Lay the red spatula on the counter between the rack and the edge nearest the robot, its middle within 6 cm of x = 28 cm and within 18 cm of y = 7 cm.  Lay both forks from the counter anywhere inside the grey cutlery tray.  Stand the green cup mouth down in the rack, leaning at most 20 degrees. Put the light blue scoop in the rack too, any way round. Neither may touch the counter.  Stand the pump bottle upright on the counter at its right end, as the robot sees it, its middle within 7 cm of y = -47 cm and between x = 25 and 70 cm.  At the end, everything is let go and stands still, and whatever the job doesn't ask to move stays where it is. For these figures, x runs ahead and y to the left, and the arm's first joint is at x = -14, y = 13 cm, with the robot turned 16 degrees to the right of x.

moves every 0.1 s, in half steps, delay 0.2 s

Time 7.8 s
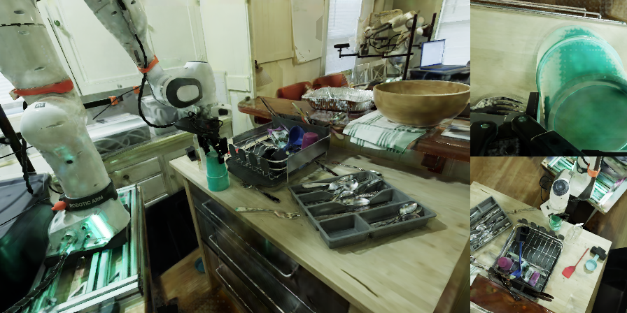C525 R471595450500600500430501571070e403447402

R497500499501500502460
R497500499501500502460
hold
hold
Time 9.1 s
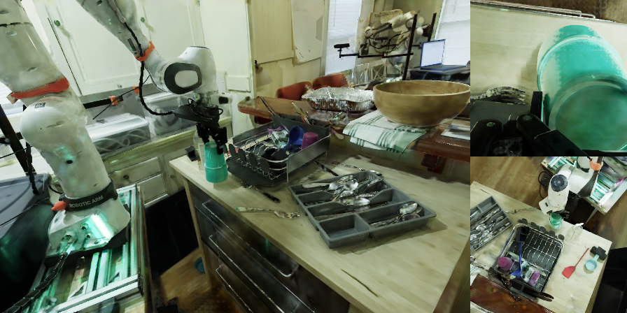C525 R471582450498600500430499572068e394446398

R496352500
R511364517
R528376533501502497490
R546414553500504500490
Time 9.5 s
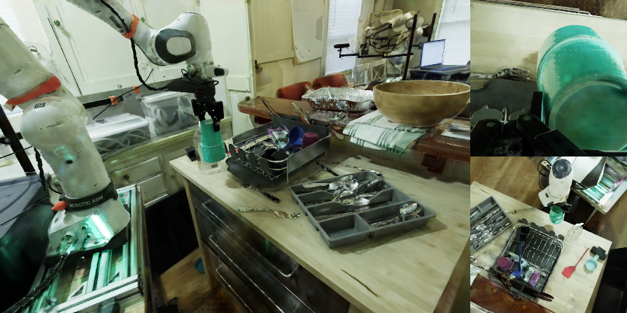C525 R471561450499600500430500571068e381446391

R559450569498508501490
R557480570499508503490
R562502576497510504490
R566510579496510502490
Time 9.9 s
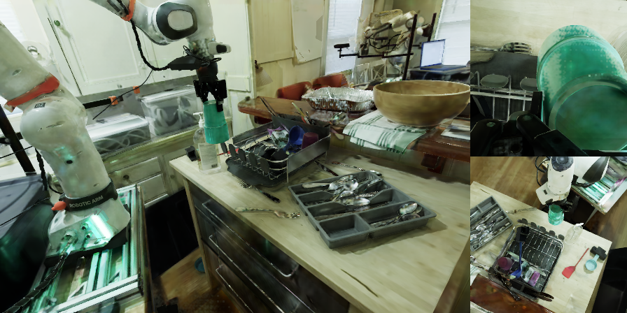C525 R476548455501600501430500571068e379446390

R564508575496510502490
R570508579496510500490
R577506578495510498490
R574506573494510496490
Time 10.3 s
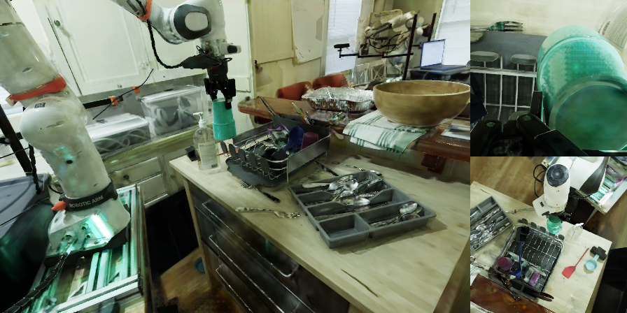C525 R484549466499600502432498573068e392446397

R576510572494510496490
R573512571494510496490
R571512565494510496490
R555508548492508497490
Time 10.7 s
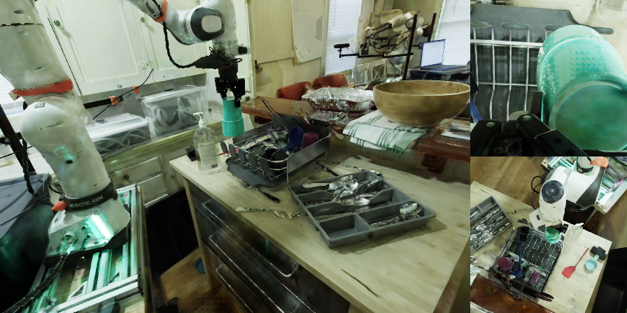C525 R491550476498600503434497575068e402447403

R541518533492506497490
R529524522492504497490
R521528514494504496490
R517526512493504495490
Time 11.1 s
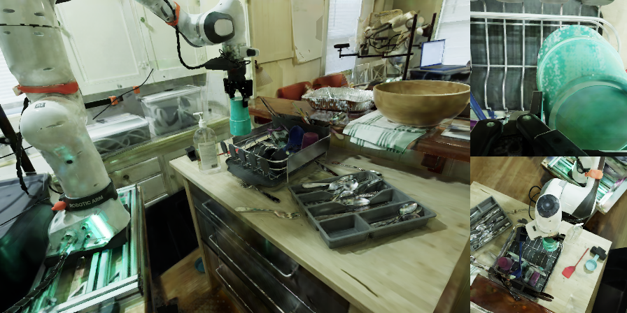C525 R499554484498600503436496577068e411450408

R519522511495504494490
R520518513494504492490
R520516513496504491490
R520516513496504491490
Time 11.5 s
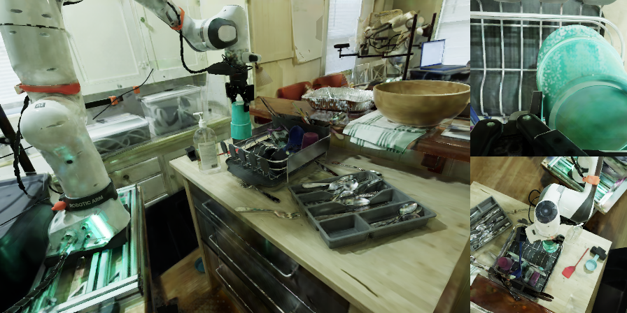C525 R499558484496600502436496577068e415451410

R520516513496504491490
R518512509496504491490
R515506508496504491490
R515500508496504493490
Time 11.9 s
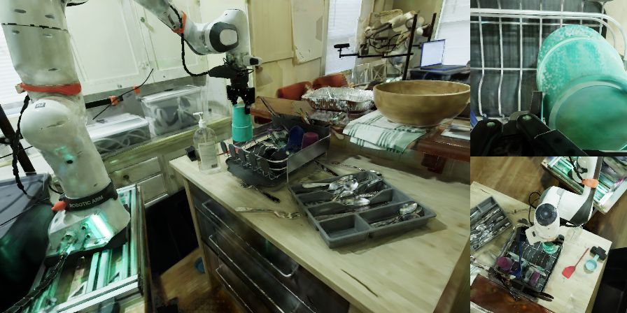C525 R500561485496600502436496577068e416452411

R514498506496504493490
R514496506496504493490
R513498507496504493490
R512498505496502493490
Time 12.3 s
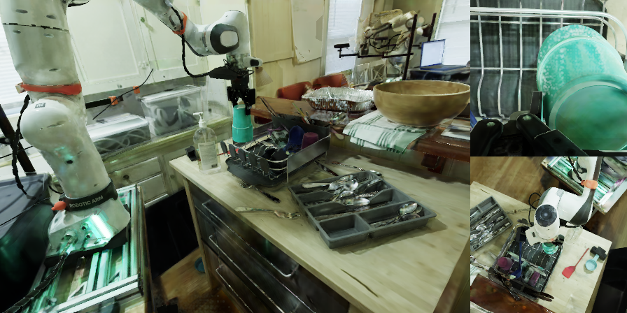C525 R500561485496600502436496577068e417452411

R507500505
R505500502
hold
hold
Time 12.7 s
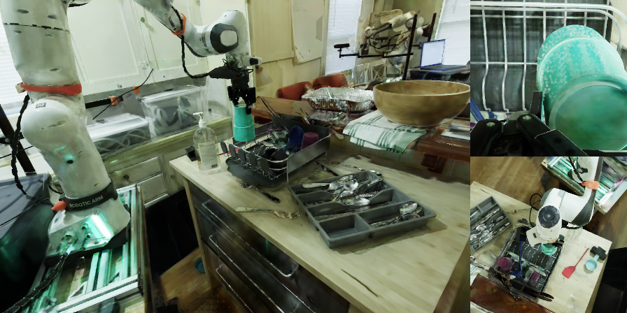C525 R501561486500600500437500578068e417453412

hold
hold
hold
hold
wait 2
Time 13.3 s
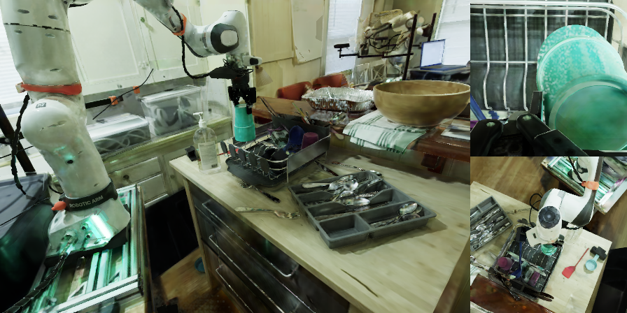C525 R502561486500600500437500578068e417453412

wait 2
R498506501
R497512499
R497518499
R499522498
R498526496
R497526495
R496526496
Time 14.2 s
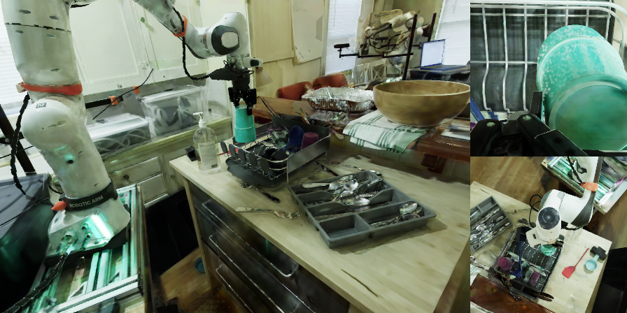C525 R502563486500600500437500578068e418453412

R495524494
R495524494
R495524494
R495524494
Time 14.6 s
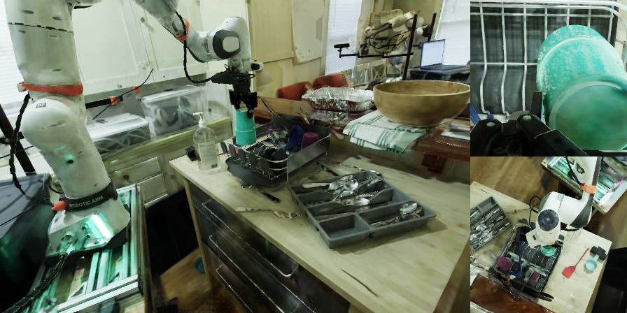C525 R503566486500600500437500578068e419454413

R493526495
R492526493
R492524493
R492524493
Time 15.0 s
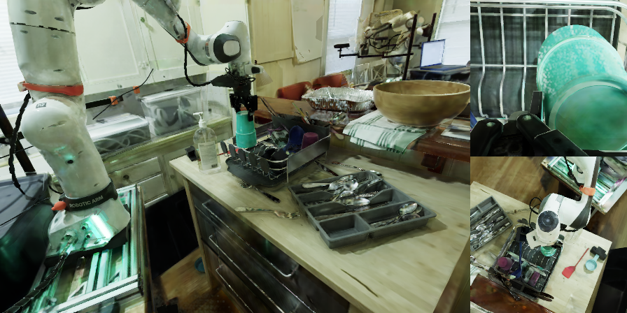C525 R503569486500600500437500578068e420455413

R492522493
R492524493
R492524493
R492524493
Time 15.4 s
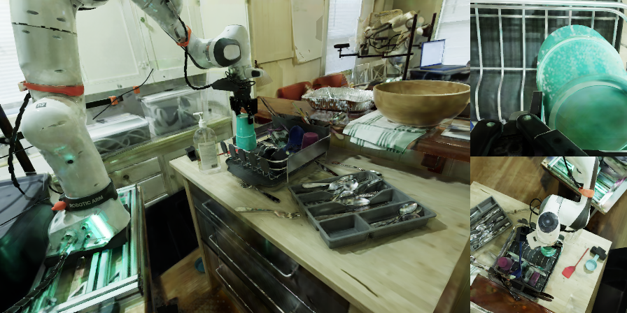C525 R502572486500600500437500577068e421455414

R492524493
R492524493
R492524493
R492524493
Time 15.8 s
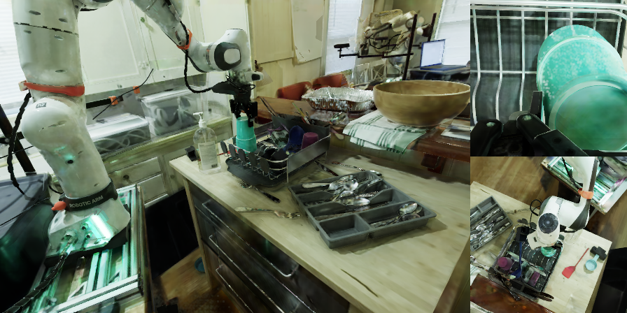C525 R502575486500600500437500577068e422456414

R492524493
R492524493
R494526492
R494526492
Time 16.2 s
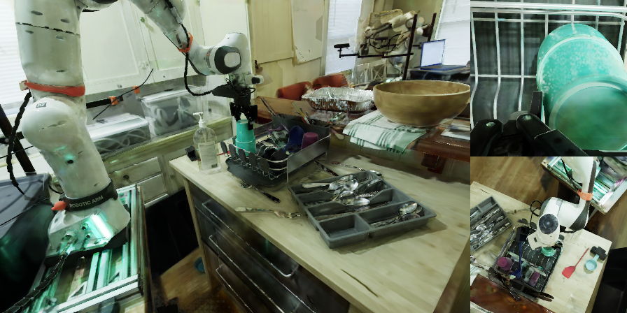C525 R502578486499600500436500577068e423456415

R495524494
R495520494
R495520494
R495520494
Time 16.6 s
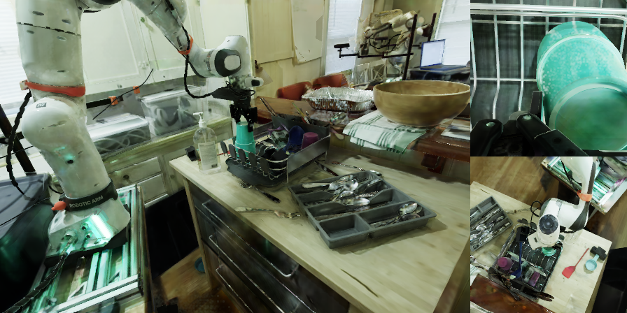C525 R502579485500600500436500577068e423457415

R495520494
R495520494
R495520494
R495520494
R495520494
R495520494500502500518
R495520494500502500518
R495520494500502500518
R493518495500502500511
R493510495
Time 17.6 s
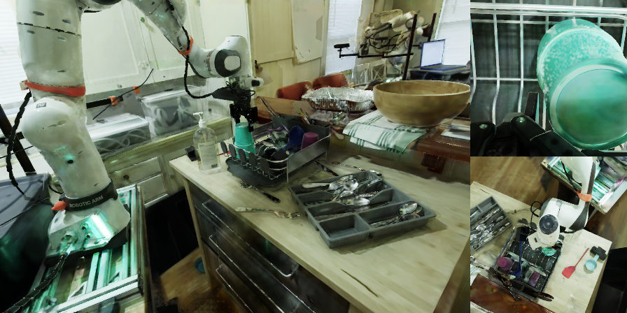C525 R502580486500600500436500577079e424457415

R494500496
R496494497
R499490498
R499490498
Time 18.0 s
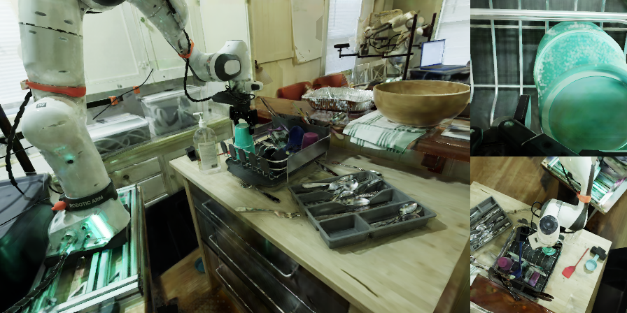C525 R501583485499600500437499578085e424457416

R499492498
R496492497
R496496497
R496460497
R496422497
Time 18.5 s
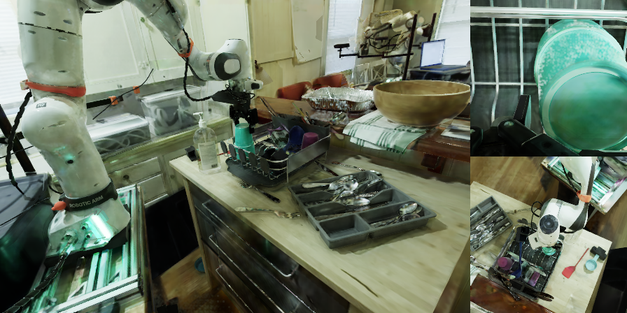C525 R501582485500600501437500578085e424457415

R487392504
R478374513498502501500
R453408535503506501500
R432448552504508500500
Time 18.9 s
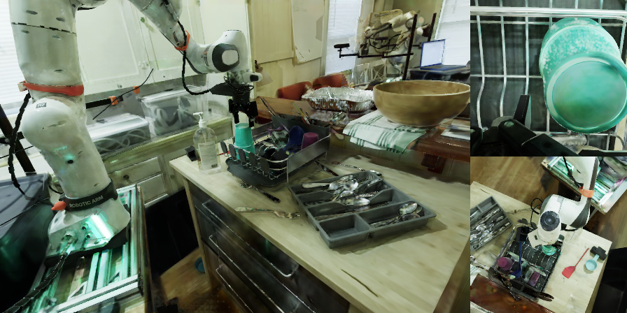C525 R501573484502600500437501578085e420454413

R426486553505508502500
R417510553505508502500
R418518554506510499500
R429518551506510499500
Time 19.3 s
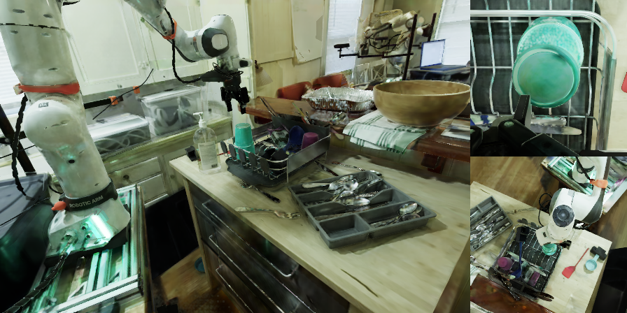C525 R495563490504600500439503579085e413451411

R427516552507510496500
R427514552506508495500
R434512546506508495500
R430514548505508493500
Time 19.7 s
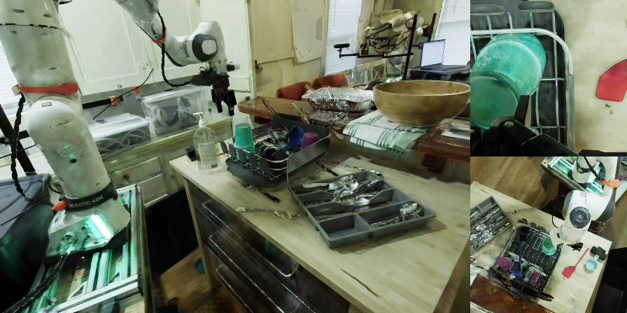C525 R484565497505600502443501582085e410451412

R429514551505508493500
R436512547504508494500
R433512549504508494500
R432512552505508493500
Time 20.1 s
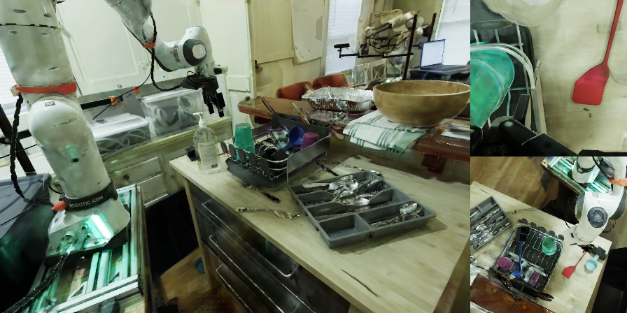C525 R472568506509600504447501585085e407450413

R437512549506508495500
R434516551506508495500
R431518554504508496500
R438518551504508496500
